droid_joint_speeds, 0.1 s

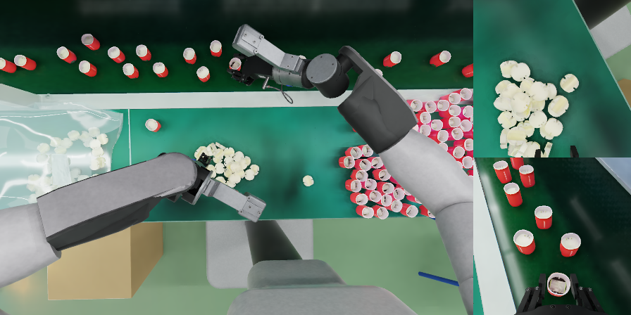R joints 42 14 -58 -66 23 31 27, 516 107 28, 31 67 -67, 91 -42 0, 33. L joints -90 62 123 -129 0 37 -58, 248 196 49, 0 0 -100, -87 49 0, 41. Camera 281 117 731, 0 -1 -100, -1 -100 1

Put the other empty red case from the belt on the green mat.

[0.00, 0.00, 0.00, 0.00, 0.00, 0.00, 0.00, 0.75, 0.28, -0.11, -0.25, -0.08, -0.52, 0.92, 0.35, 0.55]
